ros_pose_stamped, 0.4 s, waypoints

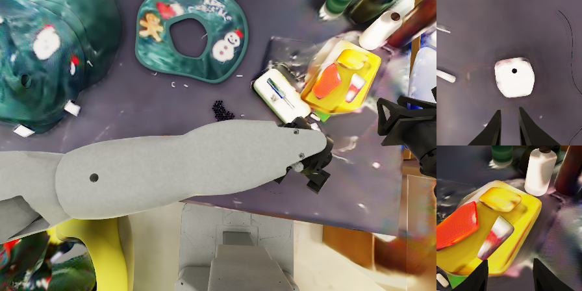R 468 -287 125, 82 7 -57, 8 -100 0, 39. L 355 -49 58, 0 -1 -100, -81 58 0, 16. Camera 313 63 583, 12 3 -99, 2 -100 -3
right_pose: {position: {x: 0.4679, y: -0.2871, z: 0.1253}, orientation: {x: -0.885, y: -0.036, z: -0.464, w: 0.021}}
right_gripper: {position: 0.0388}
left_pose: {position: {x: 0.3547, y: -0.0490, z: 0.0585}, orientation: {x: 0.456, y: -0.890, z: 0.003, w: 0.001}}
left_gripper: {position: 0.0161}

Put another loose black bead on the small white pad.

right_pose: {position: {x: 0.4679, y: -0.2870, z: 0.1252}, orientation: {x: -0.885, y: -0.036, z: -0.465, w: 0.021}}
right_gripper: {position: 0.0404}
left_pose: {position: {x: 0.4190, y: 0.0354, z: 0.0471}, orientation: {x: 0.475, y: -0.880, z: -0.001, w: 0.002}}
left_gripper: {position: 0.0164}
